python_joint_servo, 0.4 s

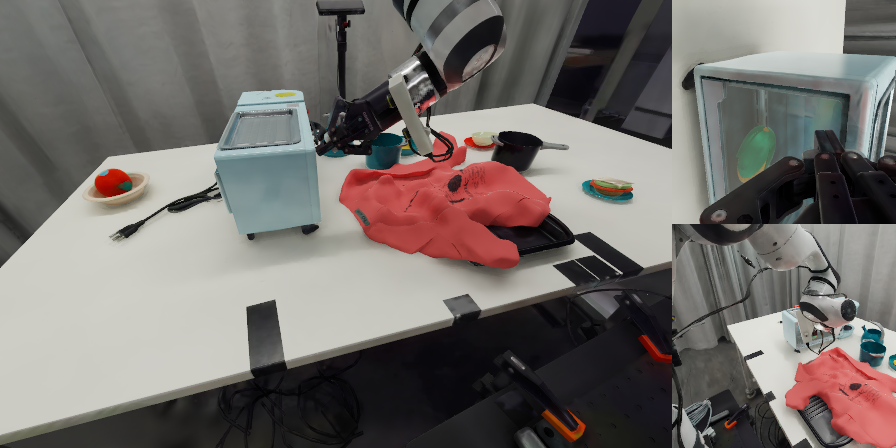R joints -8 24 14 -117 79 130 -42, 624 219 181, 23 83 -50, 12 49 86, 3. Camera 138 385 399, 73 -28 -62, -39 -92 -4
arm.servo_j([-0.148, 0.412, 0.250, -2.040, 1.383, 2.260, -0.741])
arm.gripper.move(0.003)

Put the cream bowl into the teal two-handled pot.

arm.servo_j([-0.226, 0.198, 0.215, -2.122, 1.279, 2.120, -0.606])
arm.gripper.move(0.040)
